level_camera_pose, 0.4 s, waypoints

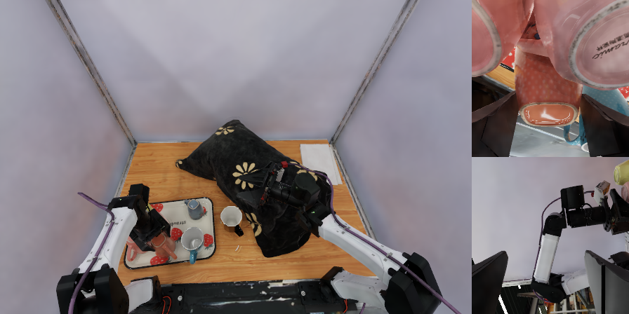R 25 575 335, -90 2 43, -7 98 -18, 80. L -277 798 230, 1 100 -1, 66 0 75, 64. Camera 891, 1 79 62, 100 -1 0
R506644334410502543493598482080 L431700307501600499566500575064

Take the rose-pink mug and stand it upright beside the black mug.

L431678308508599506567490574023
